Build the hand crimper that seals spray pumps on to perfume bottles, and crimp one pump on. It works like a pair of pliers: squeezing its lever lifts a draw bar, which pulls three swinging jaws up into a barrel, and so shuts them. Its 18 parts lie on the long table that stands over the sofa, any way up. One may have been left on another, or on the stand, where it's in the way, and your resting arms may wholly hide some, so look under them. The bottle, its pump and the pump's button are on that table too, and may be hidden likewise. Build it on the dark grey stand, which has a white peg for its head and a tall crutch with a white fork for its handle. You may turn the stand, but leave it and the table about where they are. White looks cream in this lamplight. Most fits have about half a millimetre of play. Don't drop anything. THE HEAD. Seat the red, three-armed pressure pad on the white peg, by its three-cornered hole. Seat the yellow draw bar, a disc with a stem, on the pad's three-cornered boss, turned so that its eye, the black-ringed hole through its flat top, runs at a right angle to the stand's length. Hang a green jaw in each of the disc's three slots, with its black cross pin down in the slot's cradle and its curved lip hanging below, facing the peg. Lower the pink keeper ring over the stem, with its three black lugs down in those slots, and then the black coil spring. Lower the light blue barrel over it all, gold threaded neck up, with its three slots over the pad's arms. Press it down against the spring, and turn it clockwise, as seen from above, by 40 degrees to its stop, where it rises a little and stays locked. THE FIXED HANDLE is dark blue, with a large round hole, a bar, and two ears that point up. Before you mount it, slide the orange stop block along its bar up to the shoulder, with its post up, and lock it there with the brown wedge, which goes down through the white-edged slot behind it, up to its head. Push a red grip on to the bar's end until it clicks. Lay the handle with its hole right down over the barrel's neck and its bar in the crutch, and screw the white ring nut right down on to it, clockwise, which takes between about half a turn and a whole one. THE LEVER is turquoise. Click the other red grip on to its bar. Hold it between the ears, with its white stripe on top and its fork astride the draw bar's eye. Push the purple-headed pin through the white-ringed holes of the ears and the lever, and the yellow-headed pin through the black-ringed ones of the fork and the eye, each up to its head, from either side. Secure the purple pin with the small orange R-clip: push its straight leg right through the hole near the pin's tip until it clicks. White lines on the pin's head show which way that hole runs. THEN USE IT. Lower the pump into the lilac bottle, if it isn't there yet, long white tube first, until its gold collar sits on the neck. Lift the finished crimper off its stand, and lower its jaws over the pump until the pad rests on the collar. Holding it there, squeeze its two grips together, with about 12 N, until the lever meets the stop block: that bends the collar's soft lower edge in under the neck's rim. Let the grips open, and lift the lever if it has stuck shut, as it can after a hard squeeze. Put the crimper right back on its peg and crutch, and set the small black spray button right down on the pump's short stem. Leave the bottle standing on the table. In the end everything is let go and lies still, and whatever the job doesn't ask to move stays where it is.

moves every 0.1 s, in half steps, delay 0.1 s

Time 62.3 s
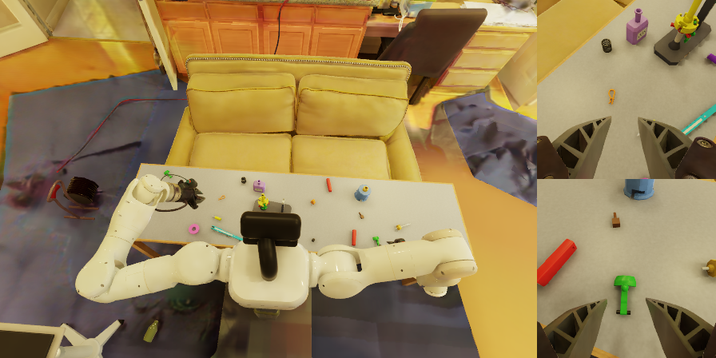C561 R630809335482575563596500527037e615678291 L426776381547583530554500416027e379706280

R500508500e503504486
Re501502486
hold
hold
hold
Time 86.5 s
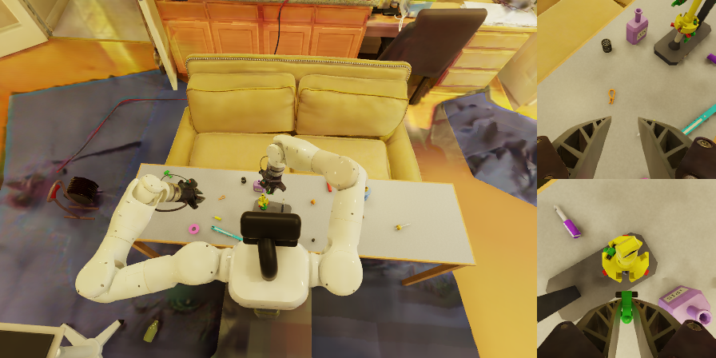C561 R501792394484597484426499567007e561684354 L426776381547583530554500416027e379706280

R497512492
R498510494
R496512494
R495514492
R498514494
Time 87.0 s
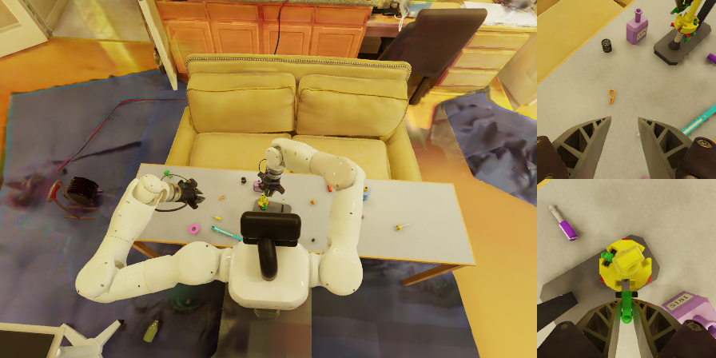C561 R499796392484597484426499567007e560685355 L426776381547583530554500416027e379706280

R498514494
R498510494
R500506496
hold
hold
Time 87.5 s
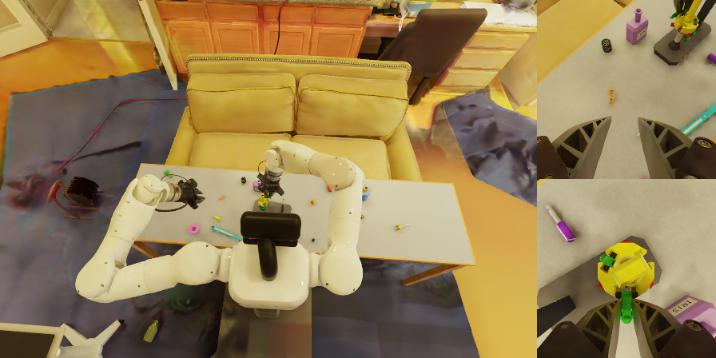C561 R499798392484597484426499567007e559687355 L426776381547583530554500416027e379706280

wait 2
R498506498494500502493
R498510498490500505493
R498510500489502509493
R496508498487502513493
R500508500485502513493
R500510500485502513493
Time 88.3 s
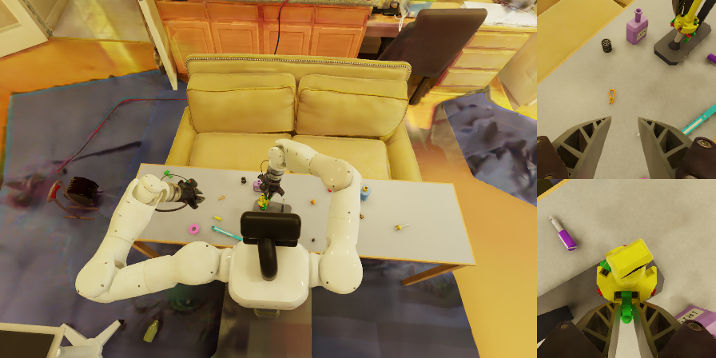C561 R498800390477594474426500567007e559692356 L426776381547583530554500416027e379706280

R500510500487502513493
R498510498485500513493
R500506500491500509493
R500504502
R500500500
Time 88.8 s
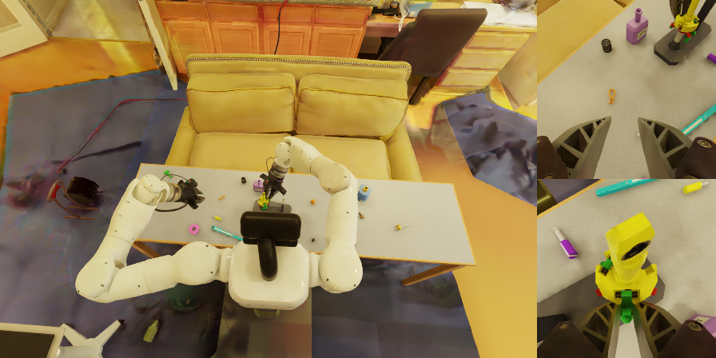C561 R498802390468588465426500567007e559700357 L426776381547583530554500416027e379706280

hold
R502498500
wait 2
R502498500500500500515
R502498500500500500515
R500498500500500500511
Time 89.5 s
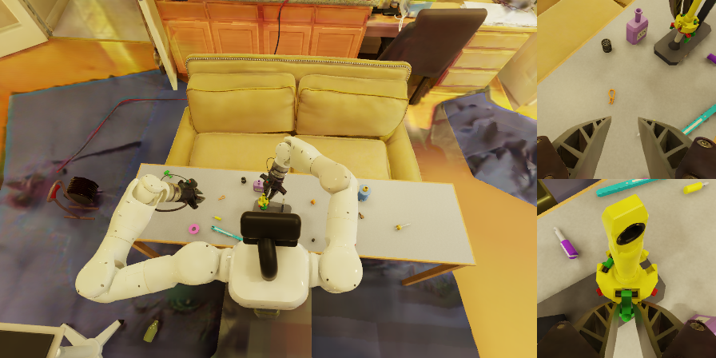C561 R498802390468588464426500567019e559700357 L426776381547583530554500416027e379706280

hold
hold
hold
hold
hold
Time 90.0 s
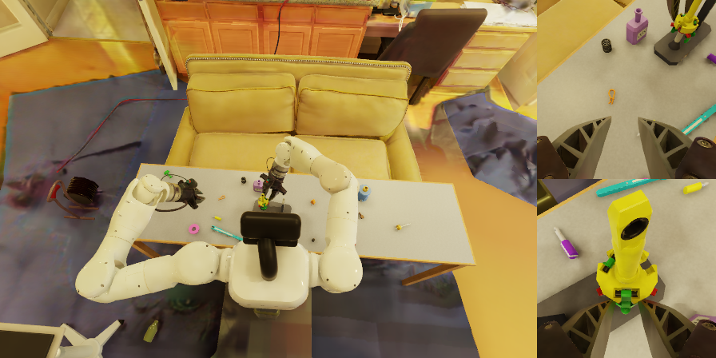C561 R498802390468588465426500567021e559700357 L426776381547583530554500416027e379706280

hold
hold
hold
R511472511 L472516526509512517511
R519446521 L443532550516526533511
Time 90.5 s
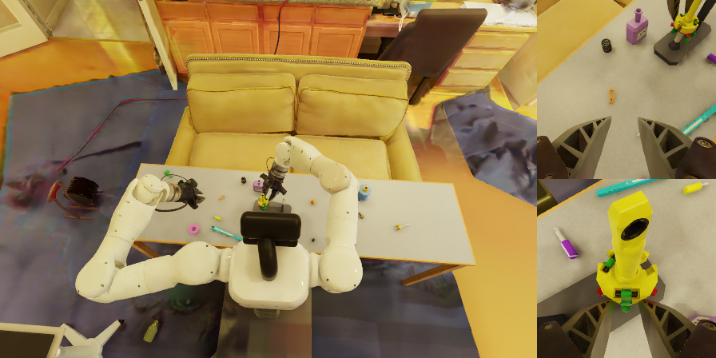C561 R499800390469588464426501567021e562697356 L424778383543585531551506414032e379705283

R533424520504512498500 L426542563519536543506
R544416505506522496500 L416548570519540547500
R555402488506530496500 L417550572515540549500
R563396476506538494500 L414550570511540549500
R580418469506548494500e603412417 L414550570505544550500
